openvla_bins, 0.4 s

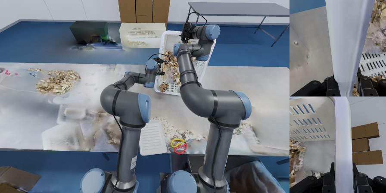R 274 -474 937, -33 -41 85, 10 -91 -40, 25. L 125 -205 1135, 26 3 96, 93 25 -26, 25. Camera 923, 1 -65 -76

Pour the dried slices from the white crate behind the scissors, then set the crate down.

133 138 112 144 128 123 0 139 128 128 142 128 124 1
